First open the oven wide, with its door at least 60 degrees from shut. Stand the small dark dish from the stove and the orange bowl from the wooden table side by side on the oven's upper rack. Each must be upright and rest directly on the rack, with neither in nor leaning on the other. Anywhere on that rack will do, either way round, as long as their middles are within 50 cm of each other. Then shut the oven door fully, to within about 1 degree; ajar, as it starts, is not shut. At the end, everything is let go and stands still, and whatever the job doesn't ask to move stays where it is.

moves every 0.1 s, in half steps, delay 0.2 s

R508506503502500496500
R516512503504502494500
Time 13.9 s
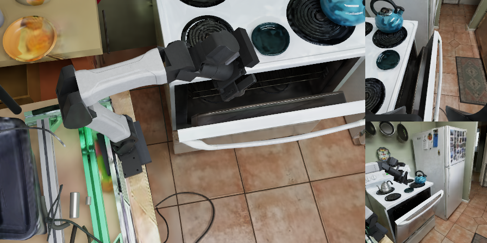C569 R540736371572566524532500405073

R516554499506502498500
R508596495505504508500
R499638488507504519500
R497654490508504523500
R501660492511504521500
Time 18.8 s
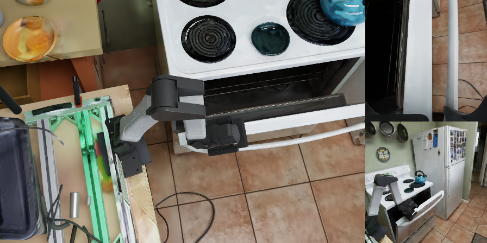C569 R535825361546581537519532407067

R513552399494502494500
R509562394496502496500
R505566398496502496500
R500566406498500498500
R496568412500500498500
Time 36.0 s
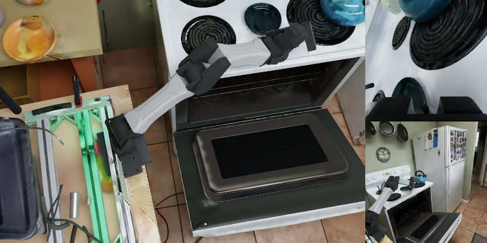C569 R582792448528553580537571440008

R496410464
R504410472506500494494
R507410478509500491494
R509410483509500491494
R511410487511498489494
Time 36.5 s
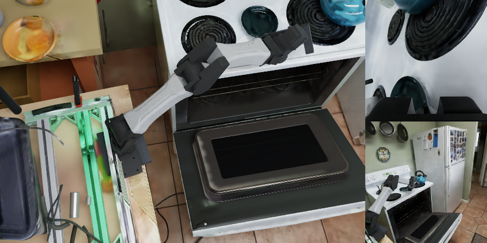C569 R578791444525558578533570437007

R513410489511500489494
R513410487511500489494
R513412491511500489494
R512416499511498487494
R508430507511496489494
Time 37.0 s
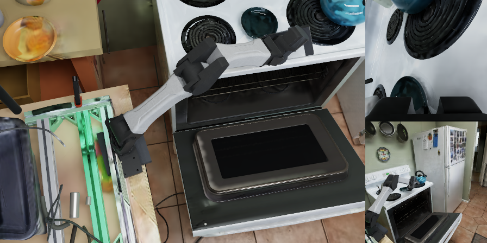C569 R578790442525559577532570436007

R501454512509496493494
R499484510504496496494
R501502508
R504508504
R506508502
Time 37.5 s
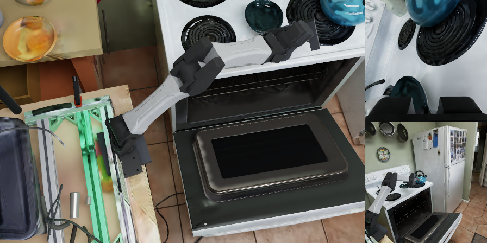C569 R579779441527554580536571440007

R506508502
R506508502
R504510502
R502514500
R500518500
R500518498
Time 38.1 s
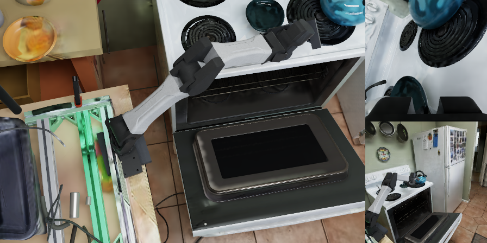C569 R580778442528553580537571440007

R500518498
R498516498
R498512500
R500504500
R500502498
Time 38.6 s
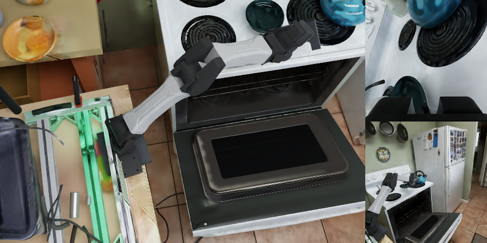C569 R580780442527553580537571440007

hold
R507496486502504496494
R514490475505506492494
R513494431502512494494
R512486389502516496494
R516466349502522494494
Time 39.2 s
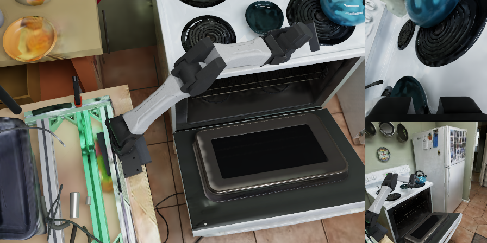C569 R580783441528553580536571440007

R525440333505524488494
R529424336507524482494
R527426345507520480494
R522438353508518476494
R520454355506518476494
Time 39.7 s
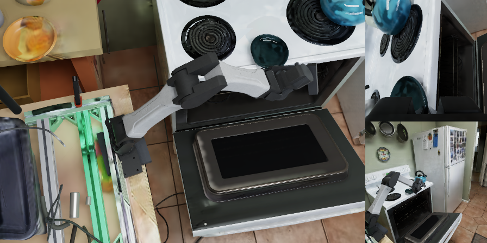C569 R582788408539557572521571432007

R503496368505514482494
R490528379507510486494
R471570422511496491494
R461600461514484495494
R454632497516476497494
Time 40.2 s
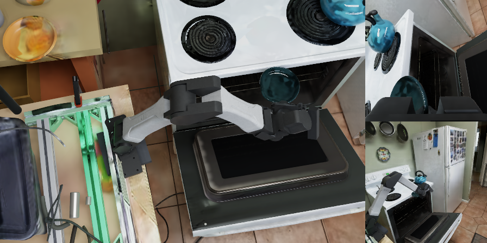C569 R585791378554553566515571431007

R439656520518474505494
R430656531518474505494
R436642532520474501494
R439622548520476499494
R440610562522476500494
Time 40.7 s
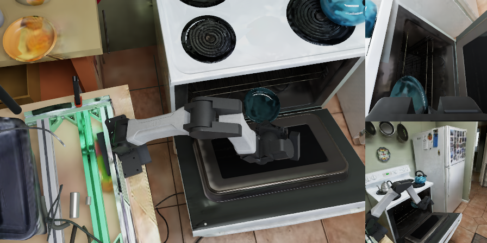C569 R575821375545549574517577439007

R444586582516474495494
R449566597515474493494
R446546611511476493494
R448536615510478495494
R444530618508482501494
